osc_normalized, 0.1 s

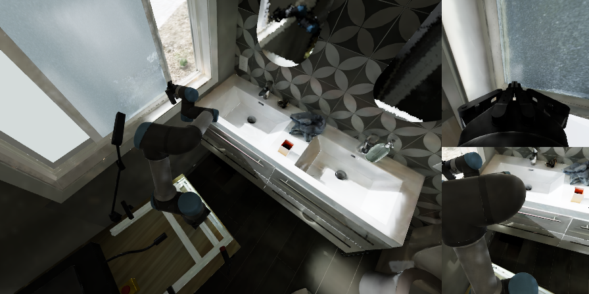R 425 602 227, 8 90 -42, 3 42 91, 1. Camera -106 -306 1109, 40 35 -85, 65 -76 -1

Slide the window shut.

[0.019, 0.005, 0.000, 0.000, 0.000, 0.000, 1.00]
